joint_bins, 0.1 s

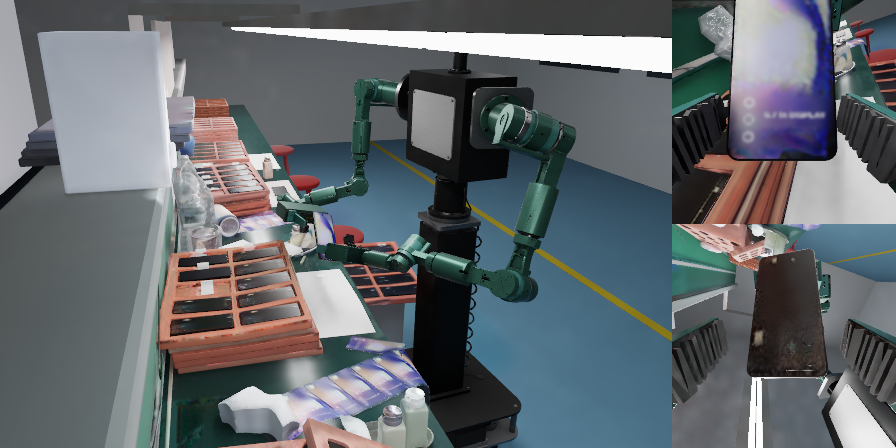R joints -84 95 124 -73 77 111 60, 358 -117 254, -9 100 -1, -97 -9 -24, 80. L joints 71 75 -34 -88 -54 9 51, 351 6 214, 31 -93 -20, -91 -23 -36, 76. Camera 840 1415 841, -32 -88 -34, -94 34 0

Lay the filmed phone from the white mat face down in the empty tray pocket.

128 128 128 128 128 128 127 255 128 128 128 128 128 128 128 191
